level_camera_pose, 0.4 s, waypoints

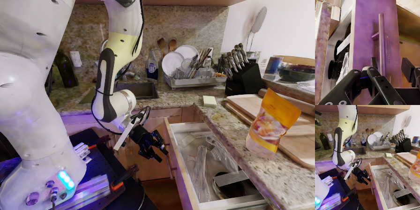R 17 437 380, 75 43 -50, -53 84 -7, 44. Camera 513, 0 46 89, 100 1 0
R504609345575543450447584493044

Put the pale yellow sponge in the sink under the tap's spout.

R498598353575543450448585493085
